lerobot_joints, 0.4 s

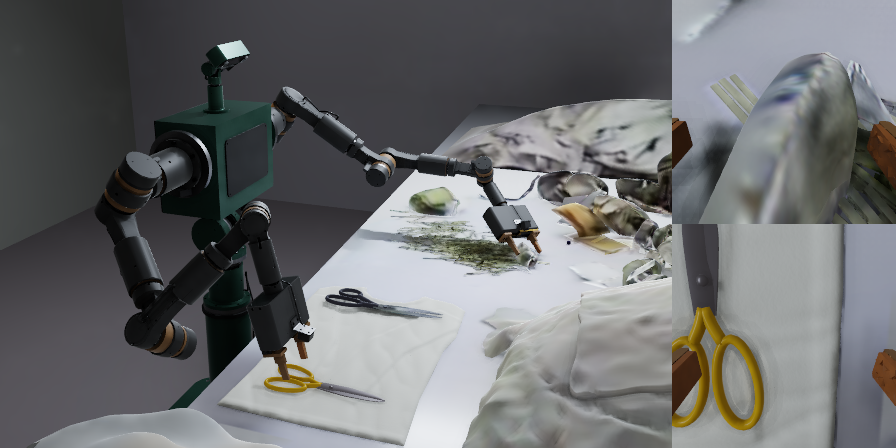R joints 143 -56 69 98 46 -120 -153, 458 -569 97, 26 -1 -97, -3 -100 0, 72. L joints -145 -84 104 -34 -65 52 57, 795 335 29, 58 -63 -52, -69 -72 10, 72. Camera 947 -1675 815, -32 88 -34, 94 34 0
{"right_j1.pos": 143.1, "right_j2.pos": -55.8, "right_j3.pos": 69.0, "right_j4.pos": 97.9, "right_j5.pos": 46.3, "right_j6.pos": -120.4, "right_j7.pos": -153.4, "right_grip.pos": 100, "left_j1.pos": -145.3, "left_j2.pos": -83.9, "left_j3.pos": 103.6, "left_j4.pos": -33.7, "left_j5.pos": -64.9, "left_j6.pos": 51.8, "left_j7.pos": 57.3, "left_grip.pos": 99}

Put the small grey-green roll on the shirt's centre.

{"right_j1.pos": 143.3, "right_j2.pos": -56.1, "right_j3.pos": 68.9, "right_j4.pos": 97.5, "right_j5.pos": 46.6, "right_j6.pos": -120.6, "right_j7.pos": -153.4, "right_grip.pos": 100, "left_j1.pos": -146.0, "left_j2.pos": -84.1, "left_j3.pos": 103.5, "left_j4.pos": -31.0, "left_j5.pos": -65.8, "left_j6.pos": 51.5, "left_j7.pos": 59.3, "left_grip.pos": 91}
